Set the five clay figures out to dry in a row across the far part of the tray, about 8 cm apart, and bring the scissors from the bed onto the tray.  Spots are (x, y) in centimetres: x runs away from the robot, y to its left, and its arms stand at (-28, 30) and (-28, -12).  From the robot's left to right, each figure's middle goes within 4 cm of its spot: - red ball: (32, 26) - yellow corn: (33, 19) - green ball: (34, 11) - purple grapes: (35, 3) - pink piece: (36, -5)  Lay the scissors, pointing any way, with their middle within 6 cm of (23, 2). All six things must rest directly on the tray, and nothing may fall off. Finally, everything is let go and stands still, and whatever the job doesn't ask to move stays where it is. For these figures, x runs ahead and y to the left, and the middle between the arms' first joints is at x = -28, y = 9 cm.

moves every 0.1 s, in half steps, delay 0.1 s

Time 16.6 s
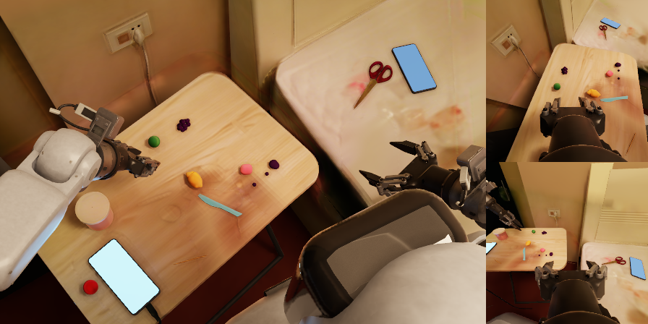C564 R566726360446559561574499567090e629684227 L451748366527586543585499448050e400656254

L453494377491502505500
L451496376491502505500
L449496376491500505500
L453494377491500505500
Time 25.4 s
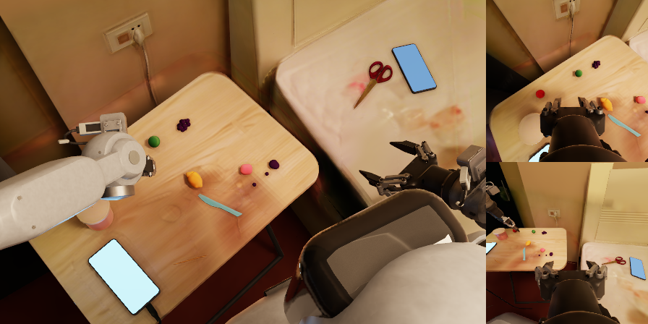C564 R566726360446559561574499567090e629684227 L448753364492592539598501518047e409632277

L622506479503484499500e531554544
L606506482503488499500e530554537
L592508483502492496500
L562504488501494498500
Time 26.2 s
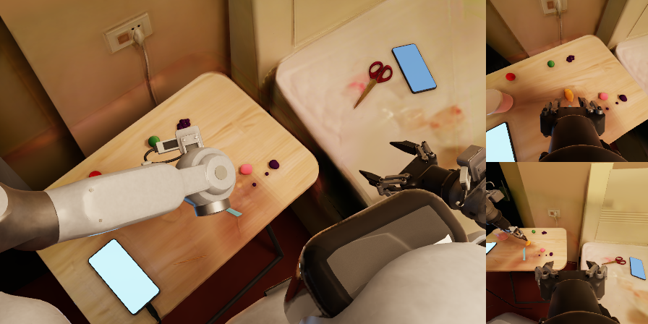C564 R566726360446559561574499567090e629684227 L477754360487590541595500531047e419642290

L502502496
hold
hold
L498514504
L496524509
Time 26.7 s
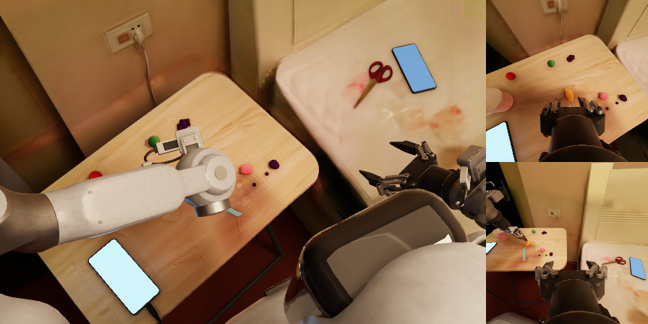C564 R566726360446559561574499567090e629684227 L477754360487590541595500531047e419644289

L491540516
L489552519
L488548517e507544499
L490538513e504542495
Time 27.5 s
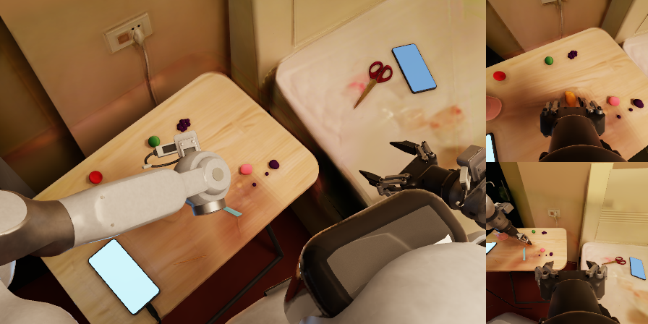C564 R566726360446559561574499567090e629684227 L474766365487590541595500531042e421653290

L501500503500500500464
L502500501500500500476
L502500501500500500476
L502500501500500500476
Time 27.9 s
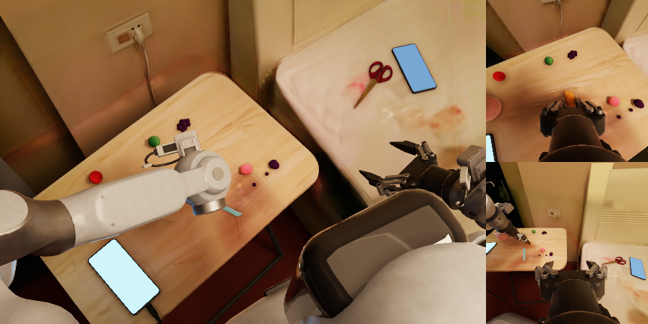C564 R566726360446559561574499567090e629684227 L474766365487590541595500531025e421653290

L500488500
L500478500
L499458502e486492487
L499446502e483490484
L500454504
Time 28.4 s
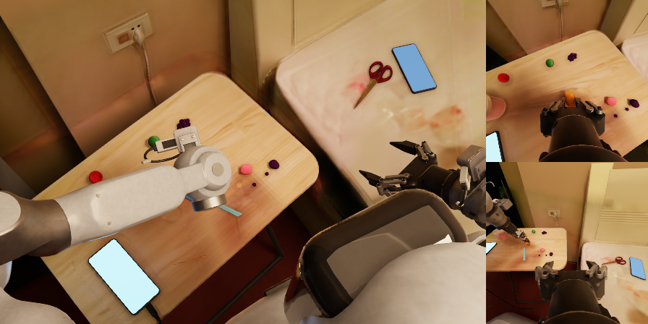C564 R566726360446559561574499567090e629684227 L474761365486591540595501531025e420652289

L501464503
L497482501
L499492502
hold
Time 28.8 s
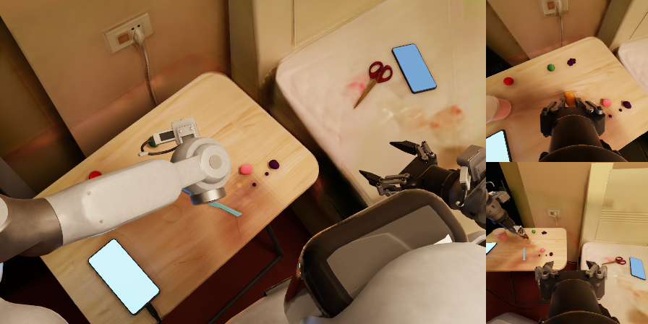C564 R566726360446559561574499567090e629684227 L475756365487590541595500531025e418650288

hold
L486498503
L471498507
L445498517
L424498524
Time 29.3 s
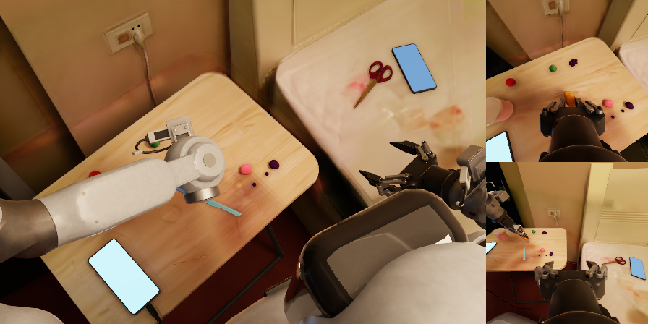C564 R566726360446559561574499567090e629684227 L471755366487591540595500531025e416649286

L395496531
L380496535e465500454
L373500537e469508456
L380508535
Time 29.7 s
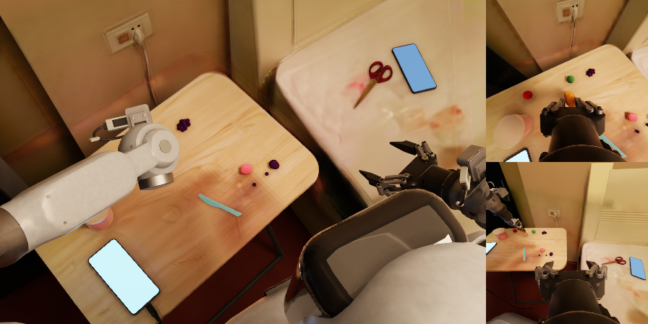C564 R566726360446559561574499567090e629684227 L451755372487591540595500530025e411647279

L408530526
L427548518
L465554505
L485546500
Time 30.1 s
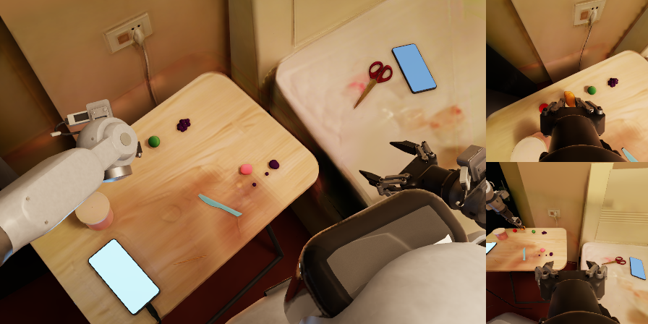C564 R566726360446559561574499567090e629684227 L434761377487590541595500531025e409649276

L500530500
L498520499
L497510501500500500526
L500504500500500500526
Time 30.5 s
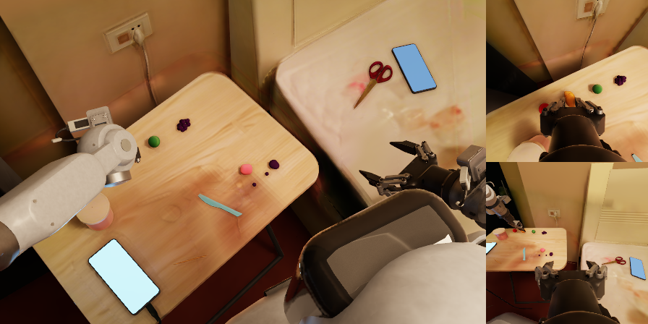C564 R566726360446559561574499567090e629684227 L433766377487591540595500531026e410652277

L500502500500500500522
L500502500500500500507
hold
hold
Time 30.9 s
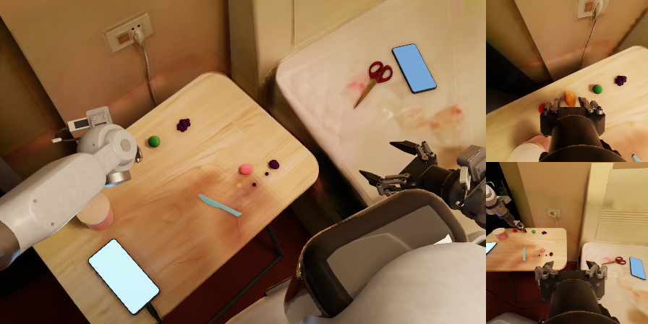C564 R566726360446559561574499567090e629684227 L433766377487591540595500531049e410652277

hold
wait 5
R489504500498502499460 L500486500
R476508500498504499460 L500472500
R452510501494506498471e512508523 L496440494
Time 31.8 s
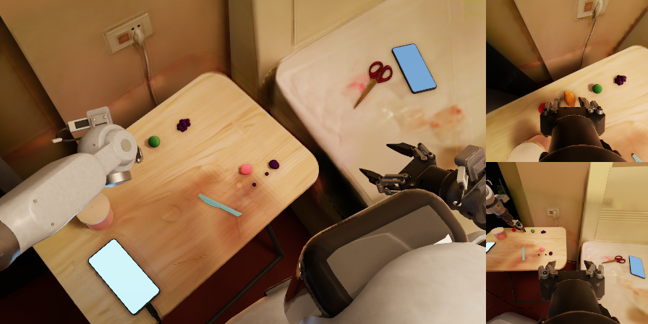C564 R566727360447560561575499566069e629684228 L433765377487591540595500531049e409651276

R436514501490510498490e515516535 L493418491
R412516497488512497500 L477408466
R400522498485516496500 L465408439
R391530490478518490500e603490732 L447424410
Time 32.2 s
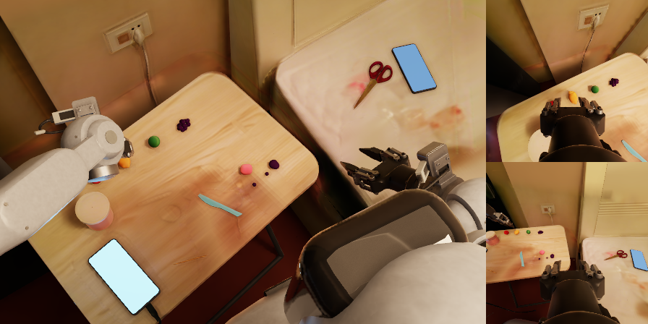C564 R554730362455564562582502557050e634687239 L430750371486591540595500531049e404643268

R387540488473524486500e538544760 L446438398
R383546484469528482500e467588773 L440450387
R377550482466532479500e391630752 L444450389
R376556486463532475500e323650713 L445450391
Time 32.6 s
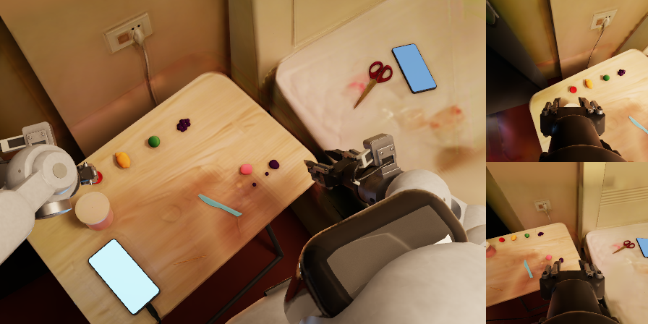C564 R537734363465572560590508543050e640692273 L417738350486591540595500532049e396636244

R367556486463532475500e337564802 L446452394
R357552493466526477500e352414909 L453458412
R385556505471524470500e344328901 L460464426
R440572524477528466500e358344794 L474474450
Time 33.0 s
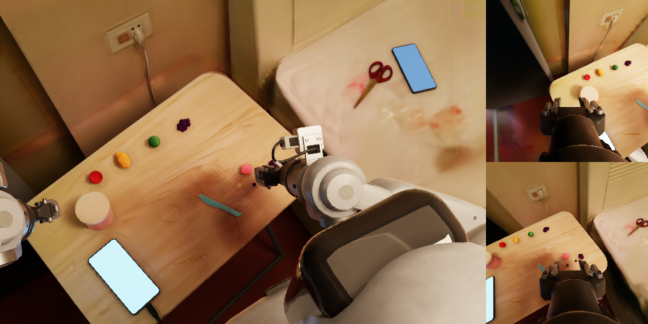C564 R512741360474584548595514528050e619701312 L406730330487591540595500531049e394633218

R476578546485530465500e373384694 L482482466
R500558556494522473500e418426604 L496490485
R500534539500508489500 L497494497
R502520510 L502496501
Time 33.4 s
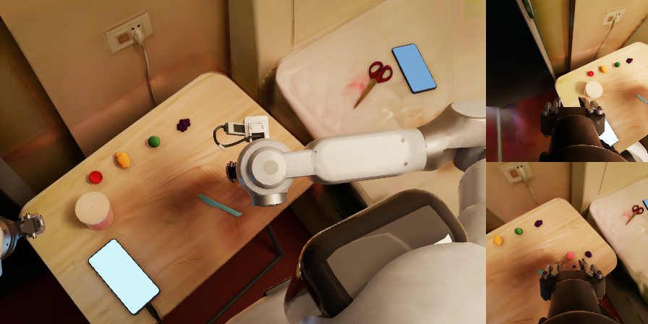C564 R505753365494591541599501513050e601685345 L402727324487591540595500532049e396634209

R499506502 L500496500
L500496500
L499496502
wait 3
R498512504
R498524510
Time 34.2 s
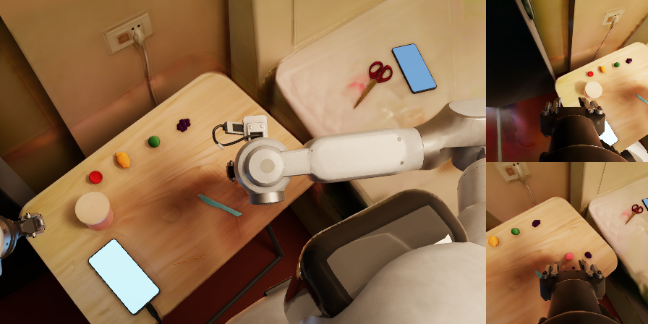C564 R505755366494591541599500513050e600685346 L402727324487591540595500531049e396633209

R499542517
R499552523e495492507
R502548520e493488510
R504534521
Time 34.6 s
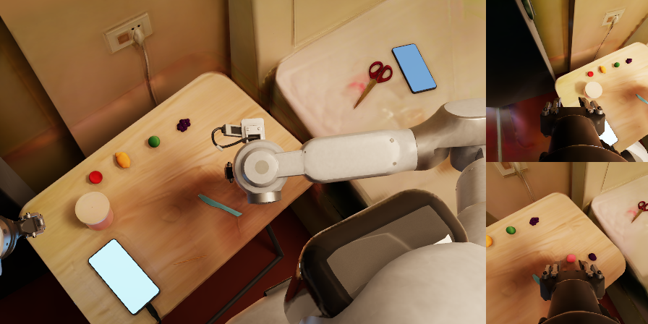C564 R504763369494591540599501513050e599685346 L402727324487591540595500531049e396633209

R502522512
R501514507
R499506502500500500460
R500502500500500500460e497490507
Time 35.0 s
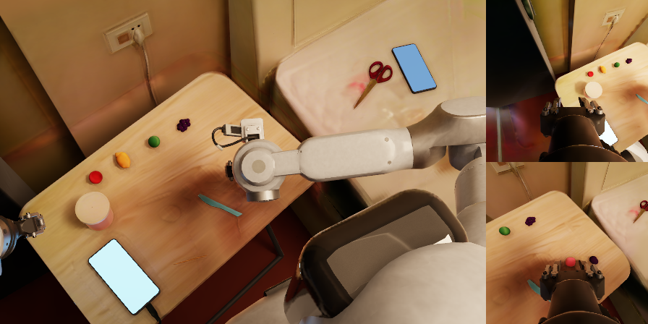C564 R504767372494591541599500513044e598684346 L402727324487591540595500531049e396633209

R500502500500500500462e499490508
R501500503500500500476
R504500502500500500476
R504500502500500500476
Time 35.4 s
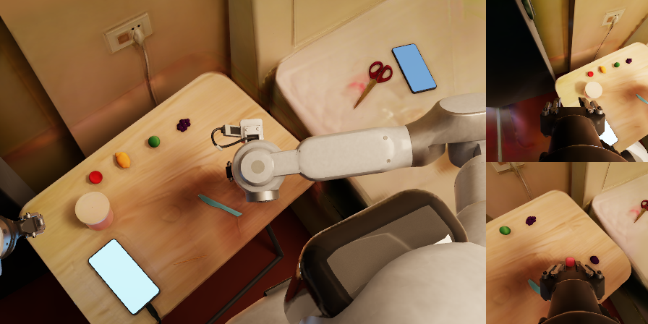C564 R504767372494591540599501513025e598683347 L402727324487591540595500531049e396633209

R504488502
R502478501
R497458501
R497446501
R497450503e498468519
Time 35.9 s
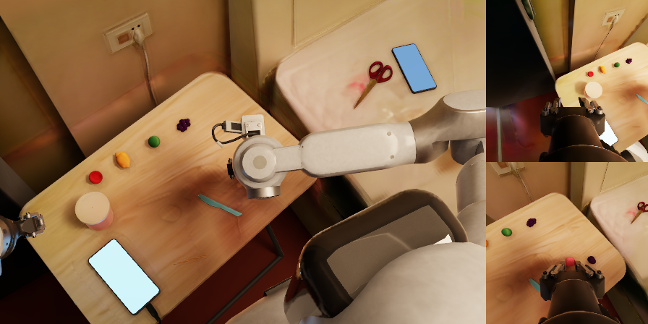C564 R505762371495592540599500513025e599681348 L402727324487591540595500531049e396633209

R497462503e498466521
R499482502
R500494500
hold
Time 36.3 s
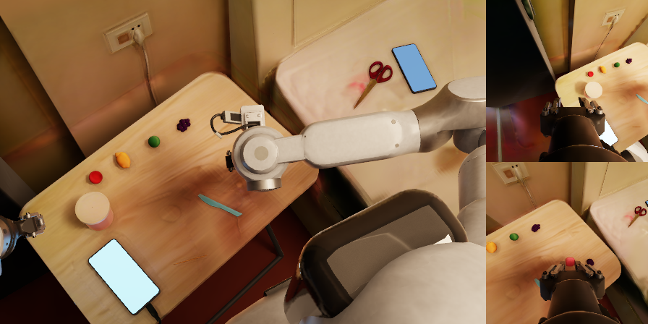C564 R504756372494591540599501513025e599677351 L402727324487591540595500531049e396633209

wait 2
R494500513
R489500526500502500490
R473498552500506500490
R459496569502508501490e454484521
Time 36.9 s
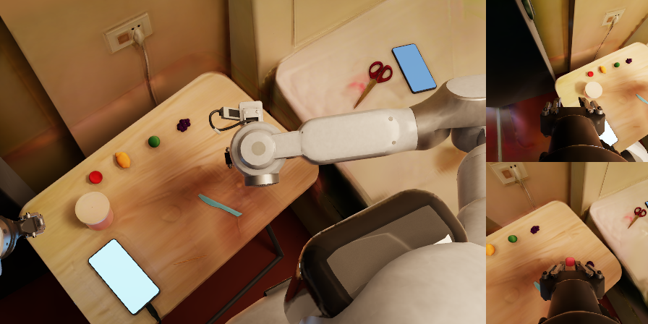C564 R503756375495592540599500512025e596676352 L402727324487591540595500531049e396633209

R449494598502512501490e438484523
R447496612501514498490
R444500620502518501490
R442502619502518501490
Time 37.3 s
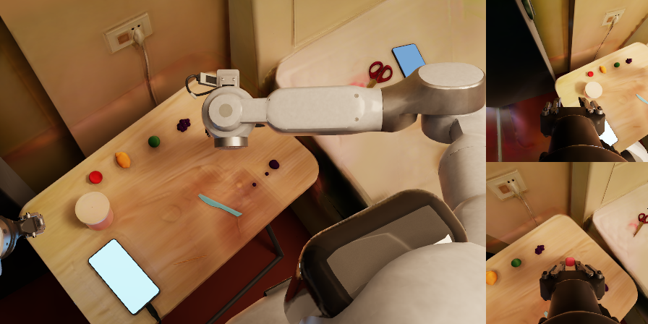C564 R493756394498591541600500504025e584675355 L402727324487591540595500531049e396633209

R458526593500514500490
R469542572500510500490
R490550537501506498490
R499546513
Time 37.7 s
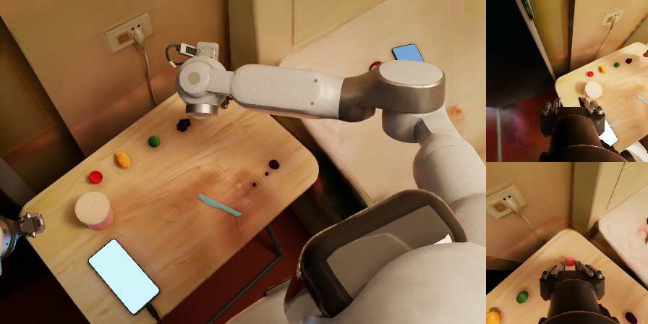C564 R484761411501591541600501496025e570675356 L402727324487591540595500531049e396633209

R502534501
R500520500
R498508499499500502526
R497506497499500502526
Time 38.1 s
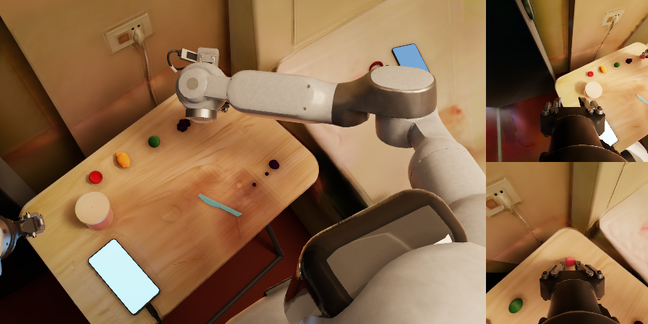C564 R484767412502591541600500495026e568677355 L402727324487591540595500531049e396633209

R498502499500500500521
R498502499500500500506
hold
hold
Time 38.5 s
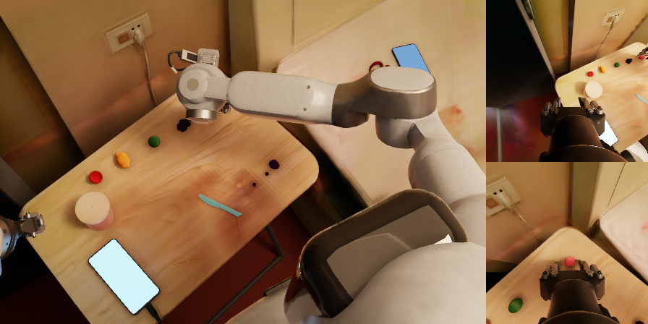C564 R484767412501591541600501495049e568677355 L402727324487591540595500531049e396633209

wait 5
R500486500
R500474500
R510450507500500500491
R526436511500502500491
R556454522502506501494
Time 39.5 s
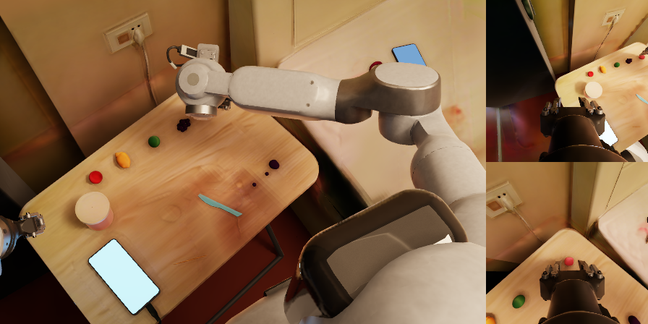C564 R486761412502591541600500495044e570676356 L402727324487591540595500531049e396633209

R580478528504508500500
R608508531503514497500
R617524533504516500500
R620532534504516500500
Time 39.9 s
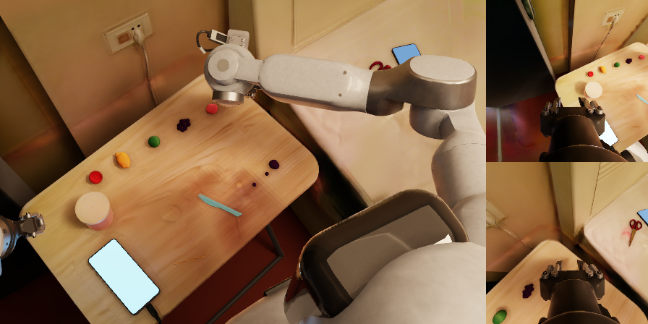C564 R503758418506590543599500487041e583673356 L402727324487591540595500531049e396633209

R620532534505518498500
R616528535505520498500
R617530533505520498500e555518474
R619528536506522496500e551522472
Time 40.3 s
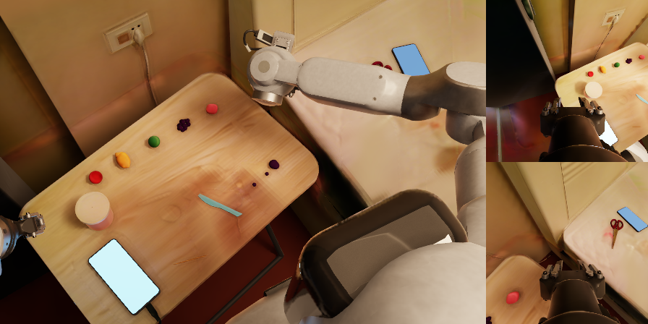C564 R527765425512588546597500474041e597674353 L402727324487591540595500531049e396633209

R621532533505524498500
R621530537505522498500
R626530537506522496500
R624530536505522498500
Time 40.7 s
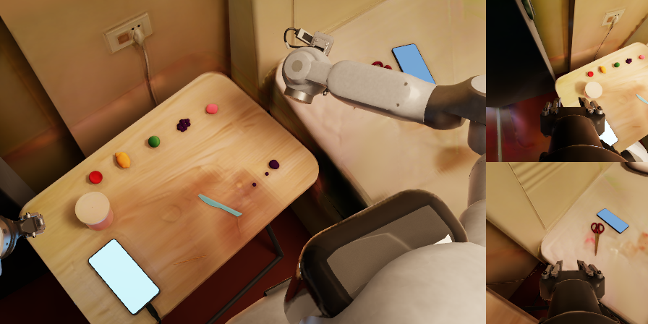C564 R551771433521586547591500460041e606677348 L402727324487591540595500531049e396633209

R624530536505520498500e531518474
R625530539505520498500e526522474
R619536532503518499500
R599536534503514497500
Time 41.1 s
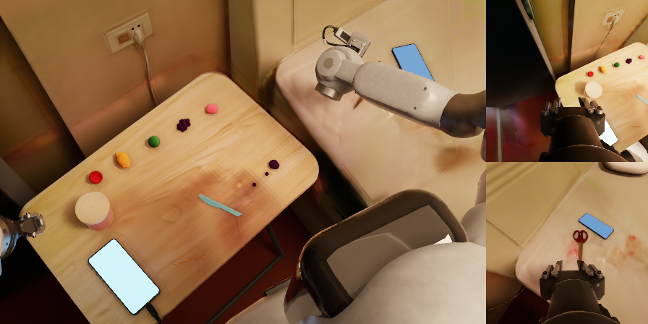C564 R575778440528584547585501448041e611679344 L402727324487591540595500531050e396633209

R578538531503510497500
R541534522
R524526515500504500500
R509514508
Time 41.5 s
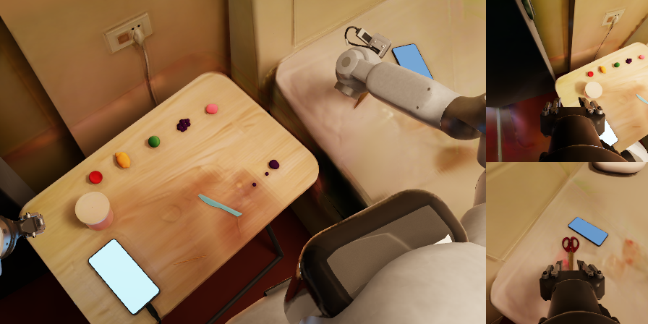C564 R588785446531583547582501443041e610681343 L402727324487591540595500531050e396633209

R506504502
hold
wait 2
R502508505
R508520512
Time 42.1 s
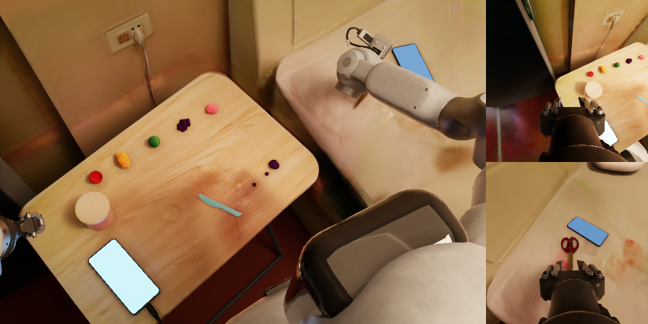C564 R589787446532583547582501443041e608682344 L402727324487591540595500531050e396633209

R515534520
R524542526
R524538521
R523528517
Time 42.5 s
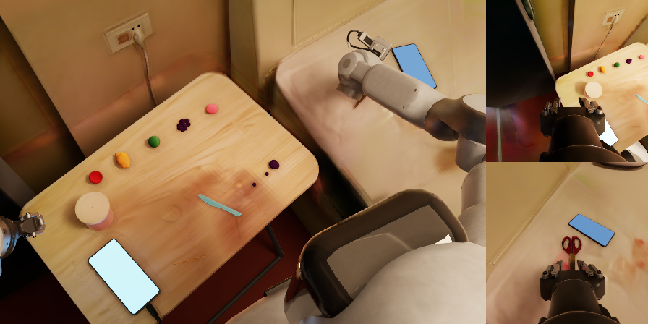C564 R590794450531583547582502443041e602685345 L402727324487591540595500531050e396633209

R517516512
R512510507
R506504502499502497460
R503504499499502497460
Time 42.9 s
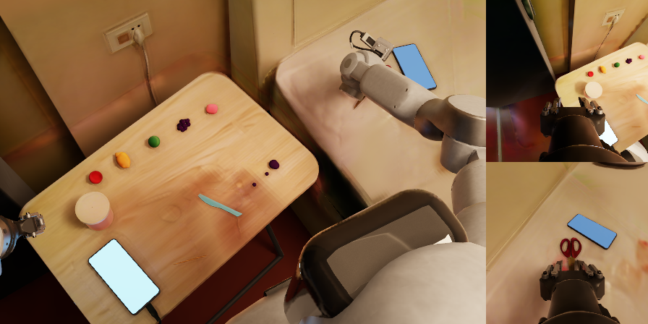C564 R593797453532583547582501442034e597686346 L402727324487591540595500531050e396633209

R497504497500500500472
R496502498500498500481
R497502497500498500481
R499504497497500501481
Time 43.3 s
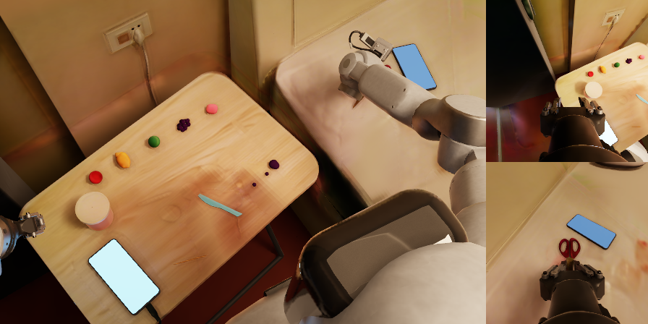C564 R593797453533582547581501442020e596687346 L402727324487591540595500531050e396633209

R499492497
R501480498
R502460501
R503444503
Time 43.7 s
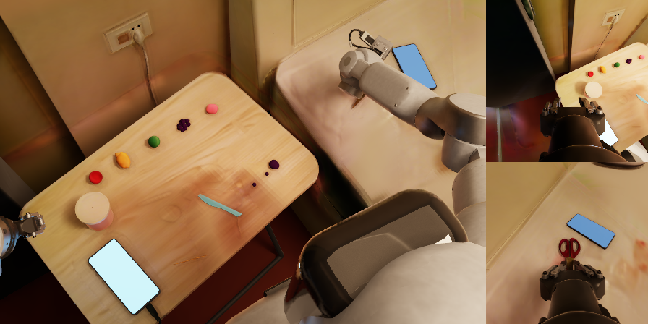C564 R593795452532583545581500442020e598685346 L402727324487591540595500531050e396633209

R498450506
R492460508e525494493
R496478505e512502492
R501492503
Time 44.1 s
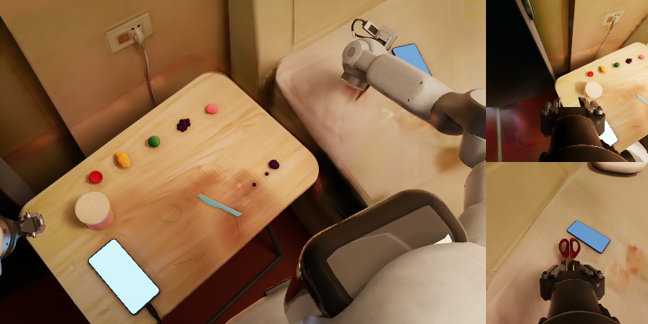C564 R593787452532583545582500442020e604683345 L402727324487591540595500531050e396633209

R506496502
R506494502
R506494502
R505494504
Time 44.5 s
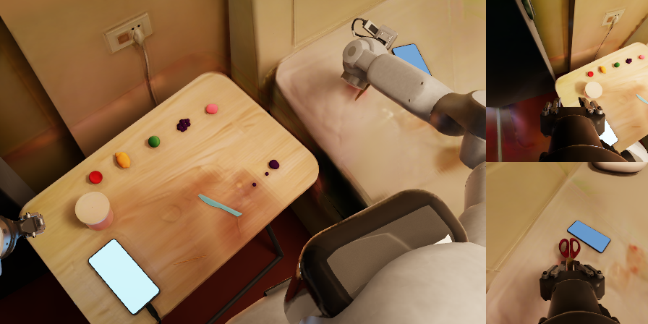C564 R592787452532583545582500442020e604683345 L402727324487591540595500531050e396633209

R503496503
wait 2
R502486501503498499490
R502476501
R492456494500494500490
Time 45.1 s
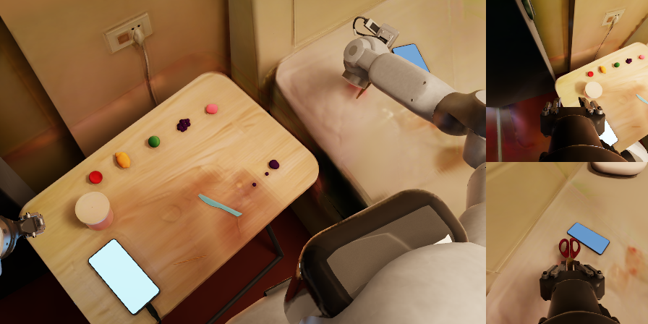C564 R593785453532582546582500442020e606682345 L402727324487591540595500531050e396633209

R479438489499492502490
R448430473499488502490
R419432456499484502490
R388452441501478503490e528502480
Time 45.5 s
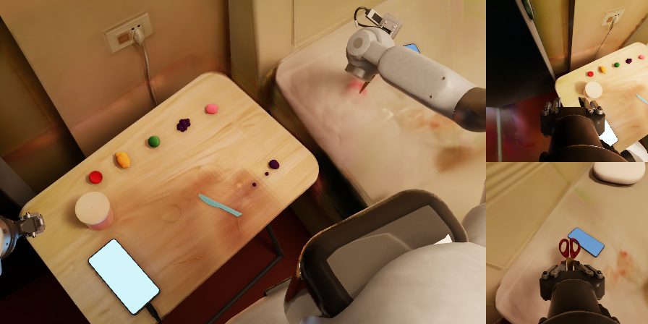C564 R589772448531582548584499447020e614678343 L402727324487591540595500531050e396633209

R386468431501476503490e518514479
R383484423498476504490
R387482429499474502490
R389484428500474500490
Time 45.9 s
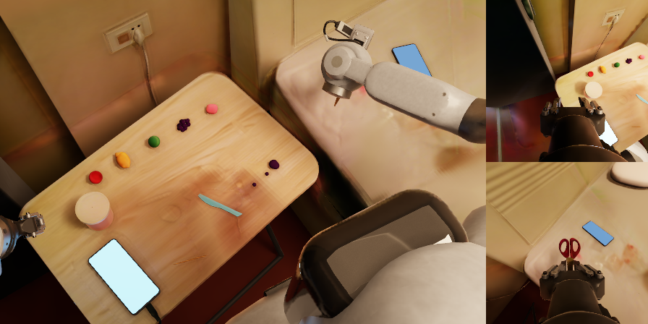C564 R567765435522582552592501460020e618679340 L402727324487591540595500531050e396633209

R391488425500474500490e491524490
R386488425497472501490e485530489
R386486425497472503490
R389482428499474502490
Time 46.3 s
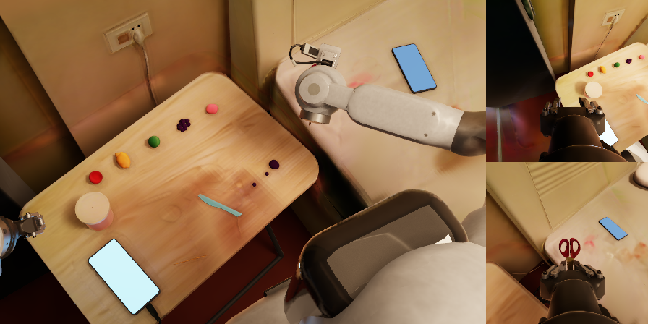C564 R546762421513583555598500478020e616682339 L402727324487591540595500531050e396633209

R388486426499474502490
R386486425499472502490
R390482426500472500490
R388482426500474500490e451536498
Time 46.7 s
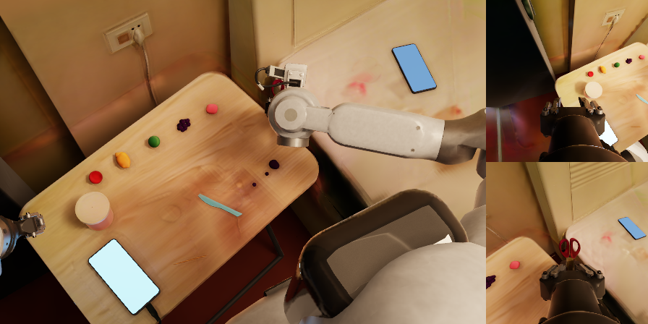C564 R525758408502583556600500496020e610686340 L402727324487591540595500531050e396633209

R386482425499476502490e442540497
R388488421497478503490
R389486424499480502490
R392502427500482500490
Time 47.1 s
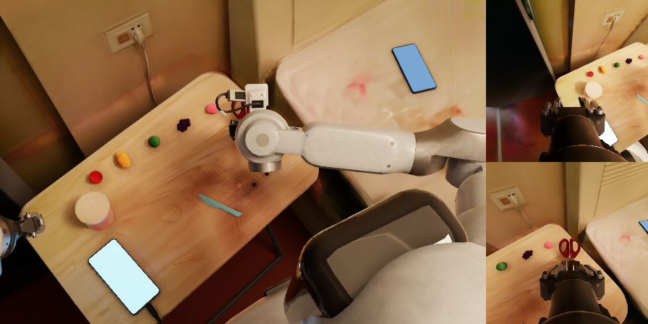C564 R503755393493583556599500511020e599692340 L402727324487591540595500531050e396633209

R399518432500484500490
R435544454498490499490
R463560471498494499490
R488556486
